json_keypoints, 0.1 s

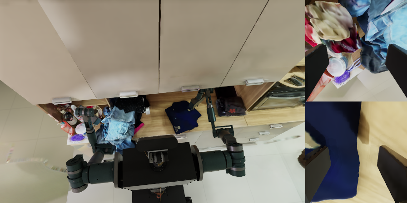R 553 -404 36, 1 0 -100, 57 -82 0, 52. L 427 413 279, 32 -1 -95, -65 -73 -21, 63. Camera -135 19 1393, 50 -3 -86, -10 -99 -2
{"right": {"points": [552.6, -404.3, 156.0, 533.0, -375.0, 35.8, 573.6, -433.9, 36.1]}, "left": {"points": [388.9, 414.8, 392.6, 400.2, 383.4, 270.1, 454.2, 443.4, 287.6]}}

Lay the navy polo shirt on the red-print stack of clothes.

{"right": {"points": [552.2, -403.1, 152.9, 532.9, -373.9, 32.7, 573.6, -432.7, 33.1]}, "left": {"points": [388.9, 414.8, 392.6, 400.1, 383.4, 270.1, 454.2, 443.4, 287.6]}}
